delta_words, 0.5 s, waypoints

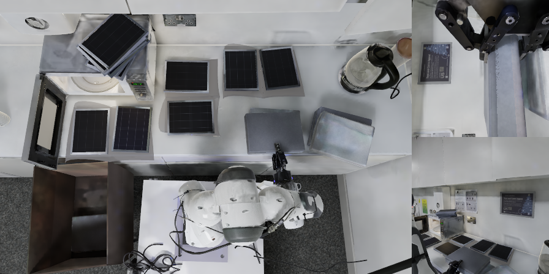R 324 1298 293, -17 3 99, -3 100 -4, 44. Camera 1410, 2 97 25, 100 -2 0

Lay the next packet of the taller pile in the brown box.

R left 79 up 84 away 15 tipaway 2 ccw 10 tipright 1 close 40
